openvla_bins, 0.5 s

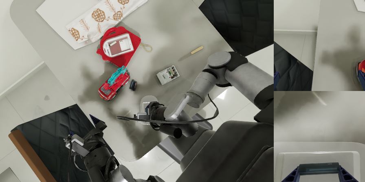R 56 115 806, -42 6 91, -6 -100 4, 50. L -233 141 630, -58 -58 57, 73 -68 5, 103. Camera 842, 0 -4 -100

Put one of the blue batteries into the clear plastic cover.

125 128 135 128 128 130 149 128 128 128 128 128 128 255
